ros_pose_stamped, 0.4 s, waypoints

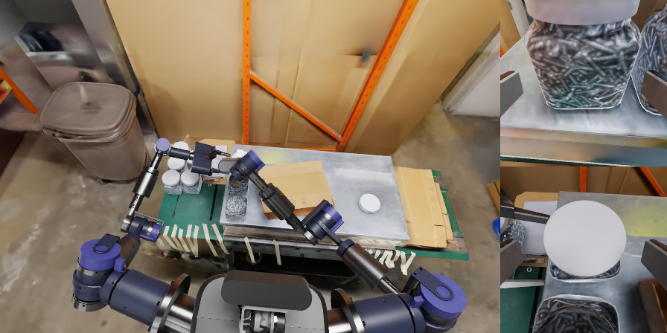R 595 114 321, 67 4 -74, 6 -100 0, 90. L 629 182 232, 7 -94 -34, -100 -8 0, 90. Camera -89 31 1360, 53 3 -85, 9 -100 2
right_pose: {position: {x: 0.5952, y: 0.1140, z: 0.3214}, orientation: {x: -0.933, y: -0.029, z: -0.359, w: 0.009}}
right_gripper: {position: 0.0900}
left_pose: {position: {x: 0.6287, y: 0.1821, z: 0.2321}, orientation: {x: 0.600, y: -0.558, z: 0.422, w: 0.388}}
left_gripper: {position: 0.0900}

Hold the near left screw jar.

right_pose: {position: {x: 0.5967, y: 0.1095, z: 0.2890}, orientation: {x: -0.934, y: -0.029, z: -0.357, w: 0.009}}
left_pose: {position: {x: 0.6283, y: 0.1633, z: 0.2209}, orientation: {x: 0.601, y: -0.560, z: 0.419, w: 0.386}}
